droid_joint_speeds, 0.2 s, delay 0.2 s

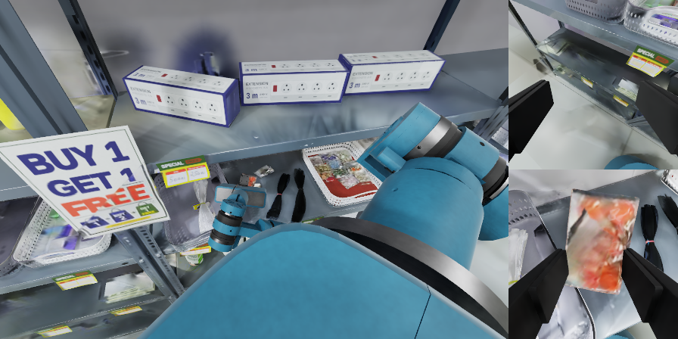R joints 108 -95 49 102 -43 -115 -103, 410 -415 131, 45 -58 -69, -82 -57 -5, 45. L joints -98 -63 166 -123 36 87 -76, 487 300 117, 78 0 -62, 0 -100 0, 72. Torso joints 414. Base. Head -49 46. Camera 40 -44 772, 46 -52 -72, -75 -66 0

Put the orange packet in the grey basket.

[0.00, -0.03, -0.06, 0.03, 0.10, 0.04, -0.11, 0.69, 0.00, 0.00, 0.00, 0.00, 0.00, 0.00, 0.00, 0.00, 0.000, 0.000, 0.000, 0.00, 0.00, 0.00]
